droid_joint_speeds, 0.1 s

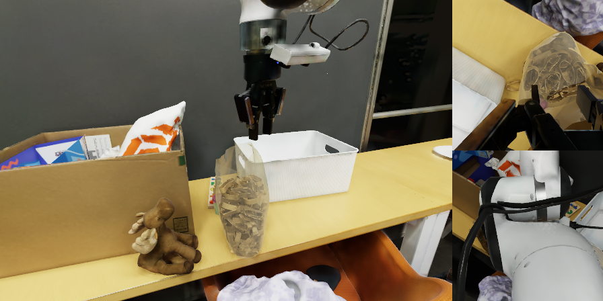R joints 4 32 8 -85 -9 119 9, 706 118 294, 4 -3 -100, -11 99 -4, 45. Camera 368 470 427, 75 -56 -34, -61 -79 -4

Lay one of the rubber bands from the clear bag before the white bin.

[0.00, 0.16, 0.02, 0.20, 0.02, 0.00, -0.01, 0.49]
